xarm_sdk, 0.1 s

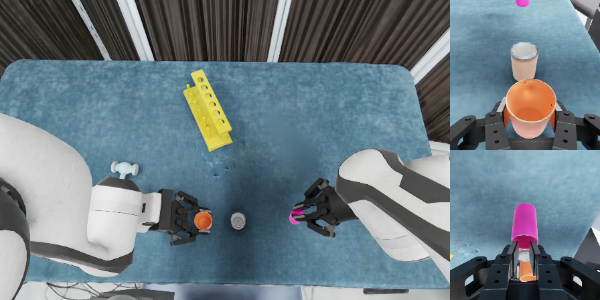R 292 -168 136, -6 56 -83, -100 -7 2, 15. L 265 69 46, 6 -81 -58, -100 -8 1, 41. Camera 137 -12 849, 39 5 -92, 9 -100 -2
right.set_servo_cartesian([292.2, -167.5, 136.0, 178.8, 34.4, -86.4])
right.set_gripper_position(153)
left.set_servo_cartesian([264.8, 68.6, 46.4, 179.0, -54.7, -84.9])
left.set_gripper_position(409)

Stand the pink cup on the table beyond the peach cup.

right.set_servo_cartesian([294.5, -192.3, 119.0, 179.6, 35.1, -85.1])
right.set_gripper_position(151)
left.set_servo_cartesian([273.5, 66.4, 31.1, 179.1, -55.0, -84.1])
left.set_gripper_position(12)
